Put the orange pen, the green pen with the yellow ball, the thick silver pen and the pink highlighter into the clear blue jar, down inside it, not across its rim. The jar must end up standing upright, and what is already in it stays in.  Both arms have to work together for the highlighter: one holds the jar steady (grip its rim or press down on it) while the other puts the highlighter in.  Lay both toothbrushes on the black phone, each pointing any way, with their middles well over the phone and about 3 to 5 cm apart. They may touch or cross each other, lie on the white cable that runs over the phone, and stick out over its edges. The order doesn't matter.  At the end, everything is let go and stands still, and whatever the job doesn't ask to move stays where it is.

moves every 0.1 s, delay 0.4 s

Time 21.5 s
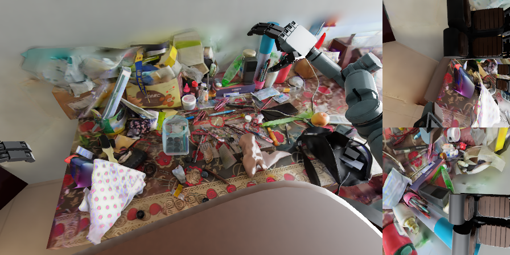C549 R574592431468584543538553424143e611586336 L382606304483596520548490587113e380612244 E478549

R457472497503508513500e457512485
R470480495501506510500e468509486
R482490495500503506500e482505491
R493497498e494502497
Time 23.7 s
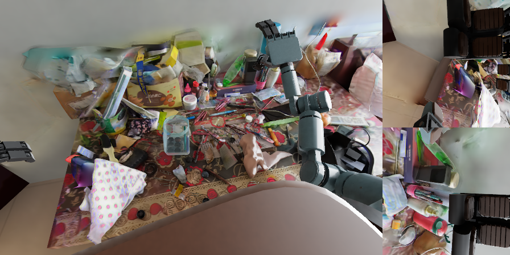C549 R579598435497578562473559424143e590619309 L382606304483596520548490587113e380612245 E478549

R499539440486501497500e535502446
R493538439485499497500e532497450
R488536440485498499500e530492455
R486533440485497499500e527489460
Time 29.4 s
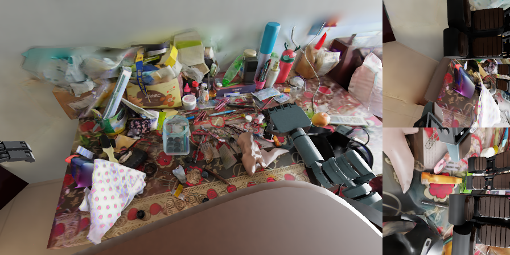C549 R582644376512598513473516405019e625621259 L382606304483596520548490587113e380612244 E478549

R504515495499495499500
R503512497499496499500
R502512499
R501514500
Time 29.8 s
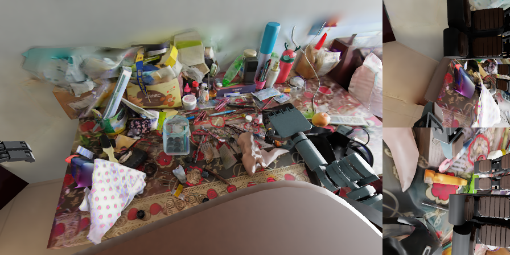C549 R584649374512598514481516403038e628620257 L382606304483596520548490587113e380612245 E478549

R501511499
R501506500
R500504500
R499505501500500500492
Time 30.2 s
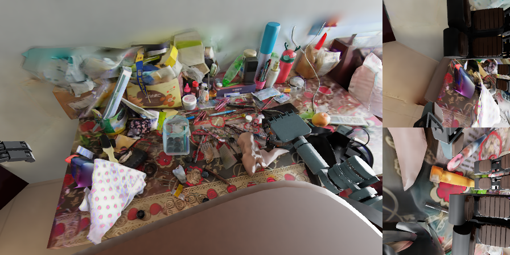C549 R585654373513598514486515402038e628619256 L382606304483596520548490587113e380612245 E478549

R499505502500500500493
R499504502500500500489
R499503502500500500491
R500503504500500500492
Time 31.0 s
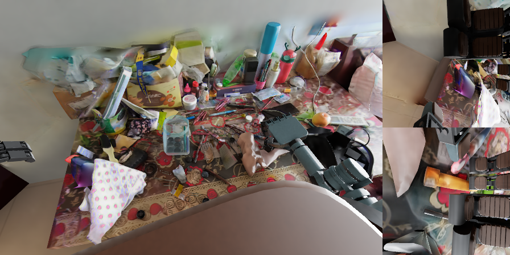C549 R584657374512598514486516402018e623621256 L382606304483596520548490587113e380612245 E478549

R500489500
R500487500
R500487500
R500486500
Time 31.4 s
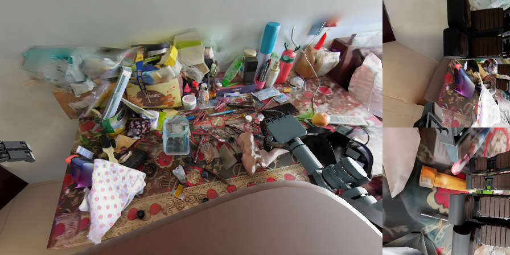C549 R584658375512598514486516402014e624621257 L382606304483596520548490587113e380612245 E478549

R500492500
R500493500
R500489500
R500486501
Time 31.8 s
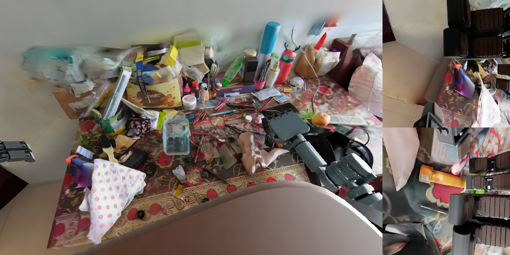C549 R584652375512598514485515402014e629619258 L382606304483596520548490587113e380612245 E478549

R500486500
R500486500
R500492500
hold
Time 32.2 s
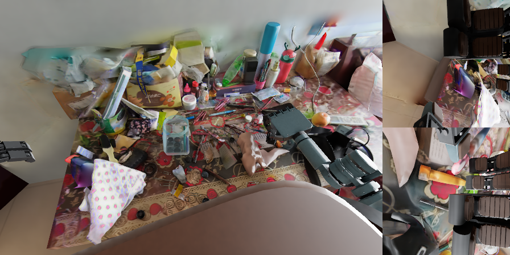C549 R584648375512598513485515402014e633617260 L382606304483596520548490587113e380612245 E478549

hold
hold
hold
R509500512501504499500e494506504
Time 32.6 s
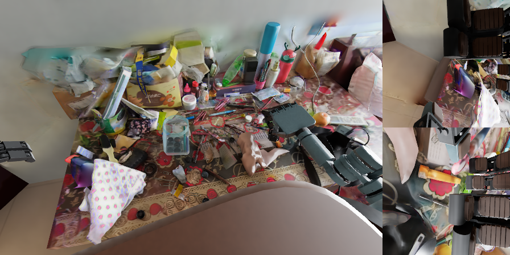C549 R584644375513598513486515402014e637615262 L382606304483596520548490587113e380612245 E478549

R531499539503515498500e479517516
R553498563504527499500e462526532
R559499567503531501500e451526543
R551502558500530503500e447521548
R533506541497524504500e452512543
R514504524498515503500e468505529
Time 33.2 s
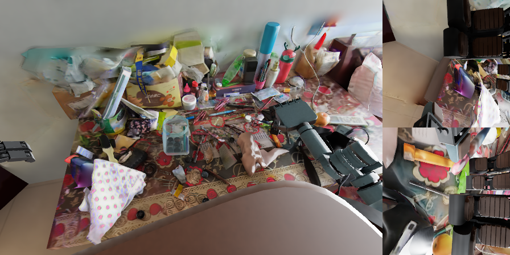C549 R595644386517598514471518406014e631619268 L382606304483596520548490587113e380612245 E478549

R503502509499506502500e487501512
R499500502
hold
hold
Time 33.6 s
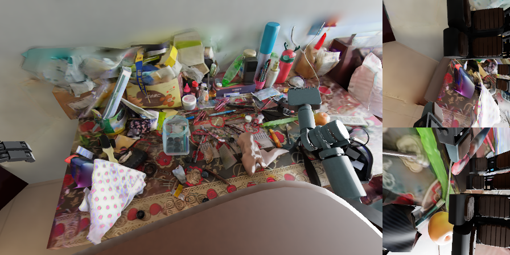C549 R614645407519598506436517425014e613627284 L382606304483596520548490587113e380612244 E478549

hold
R500507500
R500513500
R500515500
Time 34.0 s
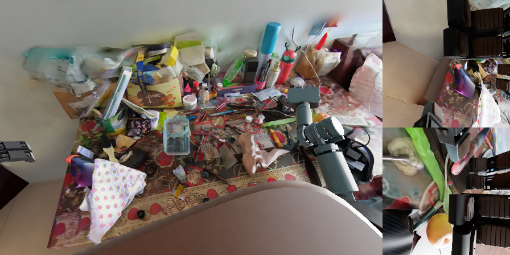C549 R615645408519598505434516427014e610627287 L382606304483596520548490587113e380612245 E478549

R500515500
R500509500
R500505499
R500506500
R498504498500500500510
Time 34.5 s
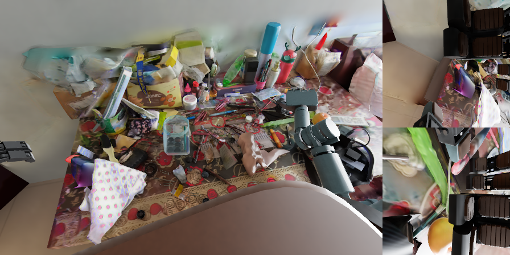C549 R615650409518598505434516427014e608627287 L382606304483596520548490587113e380612245 E478549

R497500495500500500510
R499498495500500500519
R500497496500499500516
R500498497500499500507
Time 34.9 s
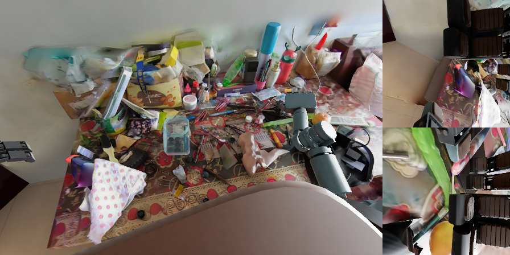C549 R614652408518598505434516427017e606628286 L382606304483596520548490587113e380612244 E478549

hold
R500494500
R500488500
R500486501
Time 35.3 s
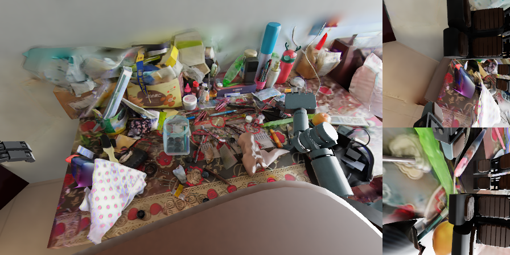C549 R614651407518598505434516426034e607628285 L382606304483596520548490587113e380612245 E478549

R500492501
R500492500501500500538
R499488500500500500538
R500486500500500500517
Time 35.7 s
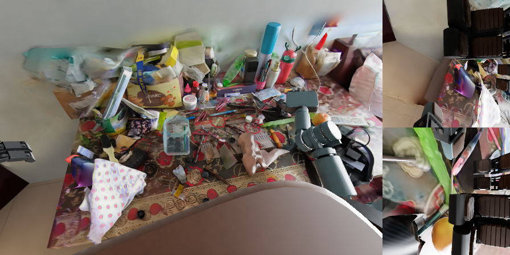C549 R614648406518598504434515426034e609628285 L382606304483596520548490587113e380612245 E478549

R500486500
R500486501
R500490501
R500496500
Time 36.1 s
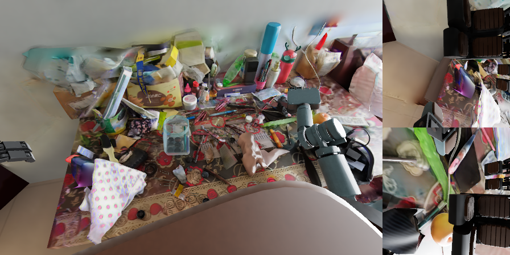C549 R614644406518598504434515426070e611627285 L382606304483596520548490587113e380612245 E478549

hold
hold
hold
hold
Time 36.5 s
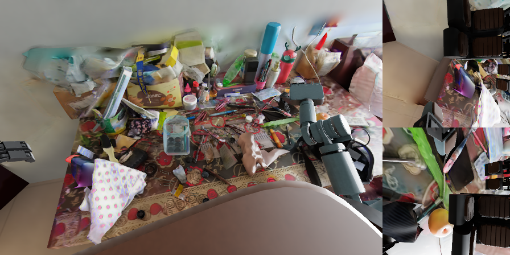C549 R614639406518598505434516426071e613626287 L382606304483596520548490587113e380612245 E478549

R500501500499501500500e497501501
R499504498498503499500e493502503
R497506495496506498500e489502505
R495507491494508497500e484503508
R493505489493510497500e480503510
R491504485492511497500e476502512
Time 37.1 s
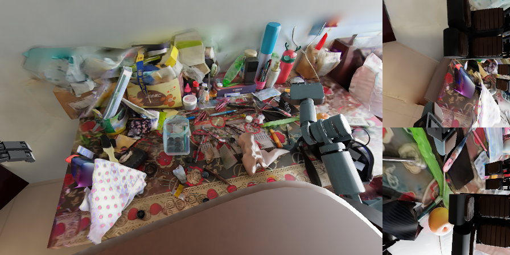C549 R614639406519598504433516427071e612626287 L382606304483596520548490587113e380612245 E478549

R489500482492512497500e474501512
R487497479492513497500e472500513
R484493477493512498500e472498513
R484491475493512499500e473497512
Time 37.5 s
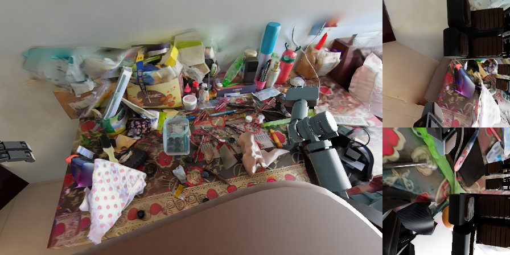C549 R613642402523597491424512436071e606627291 L382606304483596520548490587113e380612245 E478549

R483490475494512499500e475496512
R483489477495510500500e478496510
R486490480496508500500e482496508
R489493485498506500500e486497505
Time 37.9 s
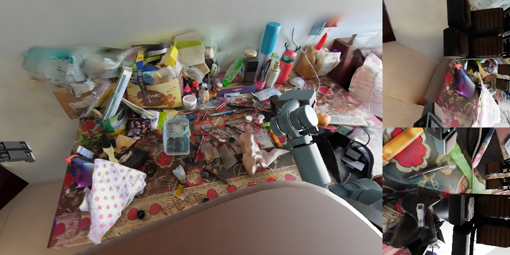C549 R608640392523594475413508451071e595627296 L382606304483596520548490587113e380612244 E478549

R492496491499503501500e492498503
R496499497e497499502
hold
hold
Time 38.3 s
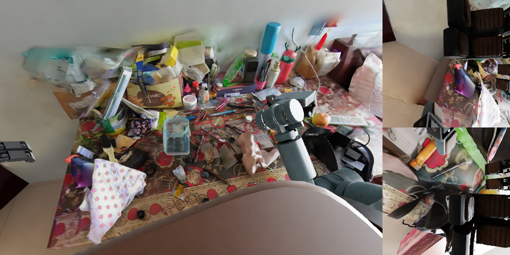C549 R602636383520592466407506463071e587625300 L382606304483596520548490587113e380612244 E478549

hold
hold
R497506495499503500500e496500501
R490518485498509499500e490499501
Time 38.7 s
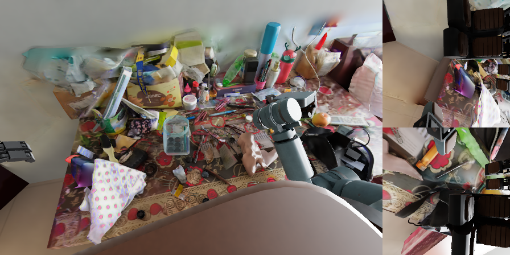C549 R601635381518592465406506465071e585625301 L382606304483596520548490587113e380612245 E478549

R484526474499514497500e483498500
R484522470502516494500e480497500
R487512473505515492500e481497500
R492504483505510493500e486497500
R496501494502503497500e494499500
hold
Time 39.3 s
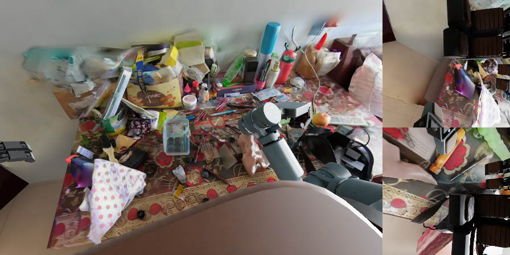C549 R596643373515592463402508481071e580624301 L382606304483596520548490587114e380612244 E478549

hold
hold
hold
R501507499499500500461
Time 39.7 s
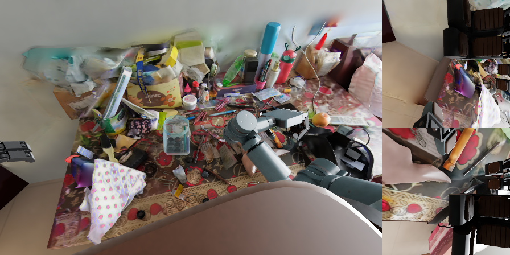C549 R594645368517592466401516493071e576623301 L382606304483596520548490587114e380612244 E478549

R501512499499500500461
R501514499
R502514499
R502514499
R501510499
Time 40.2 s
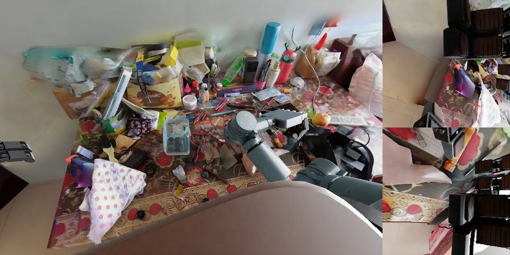C549 R593646368517592466401515493033e576623301 L382606304483596520548490587114e380612244 E478549

R501510499
R500513500
R500510500
R500506500
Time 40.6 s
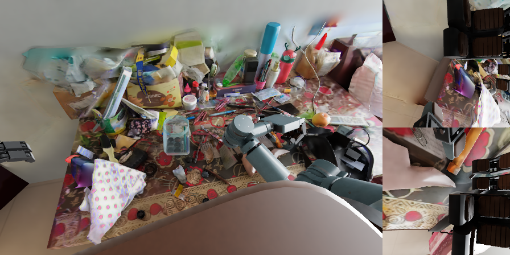C549 R594652367517592465401515493031e576624300 L382606304483596520548490587114e380612244 E478549

R500505500
R500504500499499499496
R500503500
R500503500500500500493
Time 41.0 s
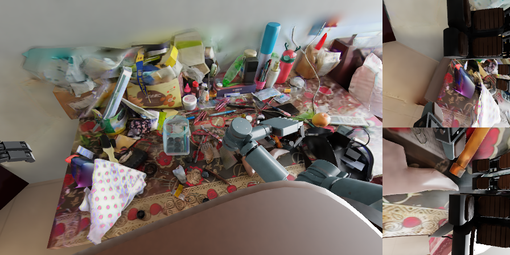C549 R594656367517592465401515493031e576624300 L382606304483596520548490587114e380612245 E478549

R500503500500500501495
R502503500500500501492
R504504499499501501494
R503501500
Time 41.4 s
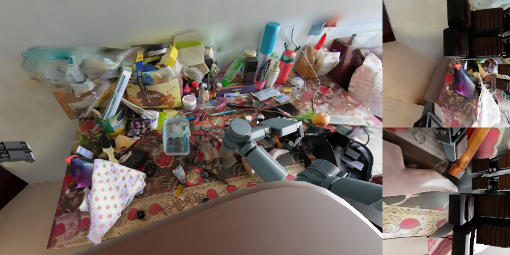C549 R595656368518592465402517492026e576624300 L382606304483596520548490587114e380612245 E478549

R503502498
R501494499
R500489499
R500487500
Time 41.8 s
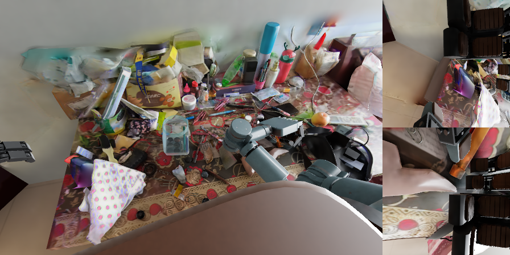C549 R595657368518592466402516492014e576624300 L382606304483596520548490587114e380612244 E478549

R500487500
R500487501
R500486501
R500486500
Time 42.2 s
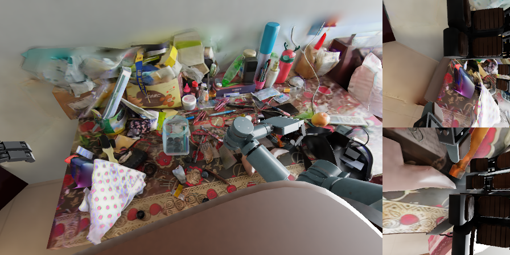C549 R595654368518592464402516492015e577624300 L382606304483596520548490587114e380612244 E478549

R500493500
R499493501
R500488500
R500486500
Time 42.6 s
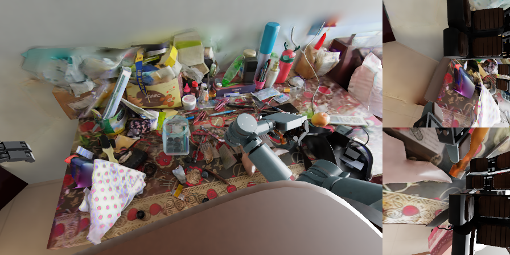C549 R595648367518591464402516492015e577624300 L382606304483596520548490587114e380612244 E478549

R500487501
R500487501
R500486500
R500486500
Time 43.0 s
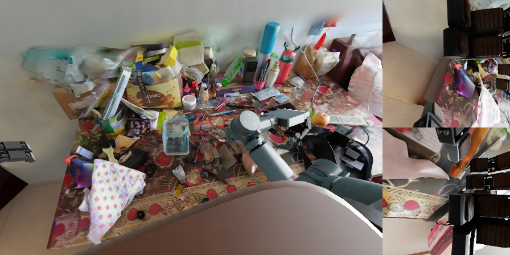C549 R595644367518592464402516492015e577624301 L382606304483596520548490587114e380612244 E478549

R500492501
R499498501
hold
hold
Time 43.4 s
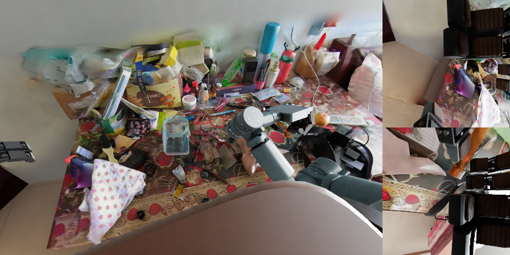C549 R595638367518591464402516492015e577623302 L382606304483596520548490587114e380612244 E478549

hold
Re501501500
R497501502498497500500e501501500
R493503504495494501500e501500502
R490504506493492501500e501499504
R488503508491490501500e501498505
R485503510489488501500e501498507
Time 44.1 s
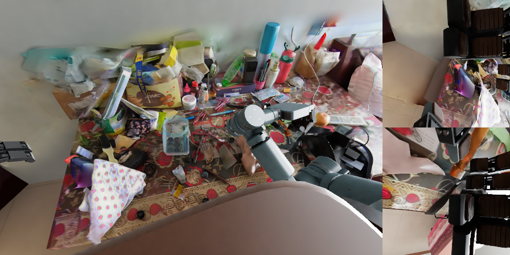C549 R595636368518591464402516492015e576623303 L382606304483596520548490587114e380612244 E478549

R481503512488485500500e501497508
R478501514488482500500e502497508
R476500514487480499500e502497509
R473499515487478498500e503496510
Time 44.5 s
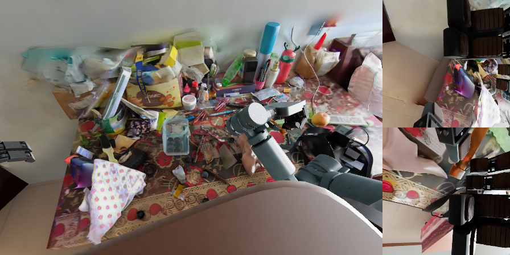C549 R590638370522586455404512476015e577622304 L382606304483596520548490587114e380612244 E478549

R470497516488476497500e503495511
R467494517489473496500e503495511
R465491517490472496500e503495511
R463489516492470495500e503495511
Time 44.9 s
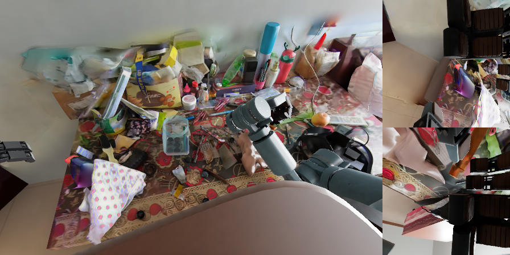C549 R580639376537575446415505448015e578621308 L382606304483596520548490587114e380612244 E478549

R461487514494469494500e504495511
R459485513496468492500e504494512
R457482512498468492500e503493512
R455480509500468493500e503493511
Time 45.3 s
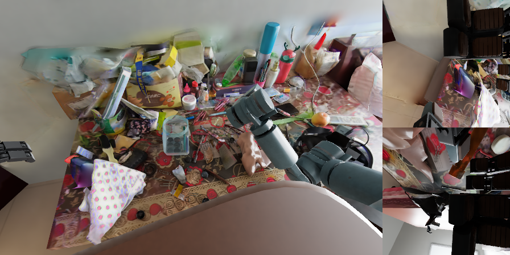C549 R566636383563563455444498417015e579618312 L382606304483596520548490587114e380612244 E478549

R453477506502468493500e503493511
R453476502504469493500e503493511
R454475498505470494500e504493511
R455474494507471495500e505493510
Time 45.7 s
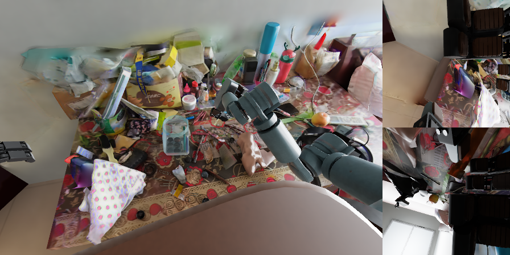C549 R547629389585552490490496401015e581616317 L382606304483596520548490587114e380612244 E478549

R457473491508472496500e505493509
R460474488508474496500e504494509
R464475486508477498500e503494508
R466476484509478498500e503494507
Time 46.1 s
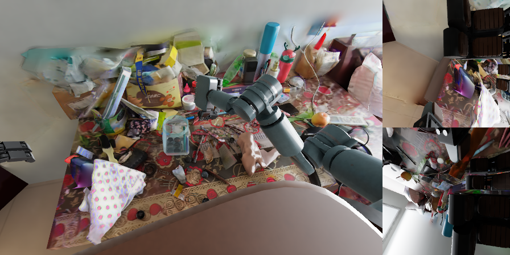C549 R527618390584542534537501407015e583612321 L382606304483596520548490587114e380612245 E478549

R470478483508481499500e503495507
R475479483507483500500e502495506
R480481484507485500500e502496505
R483485485506488500500e502496504
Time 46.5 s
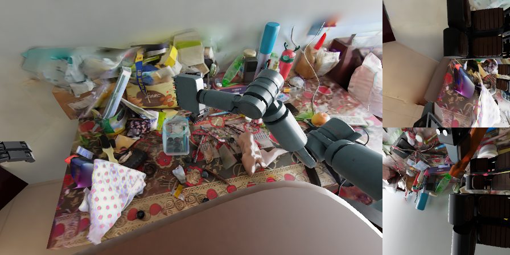C549 R509606385566530569570509429015e584610325 L382606304483596520548490587114e380612245 E478549

R487488488504491500500e501497504
R491491492503494500500e500498503
R496496496502497500500e501499501
R499499498e501500500
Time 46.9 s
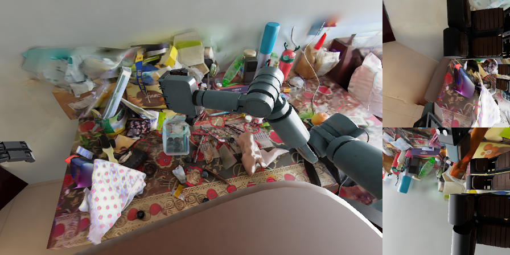C549 R498597377545520587587515452015e586608327 L382606304483596520548490587114e380612245 E478549

hold
hold
hold
hold
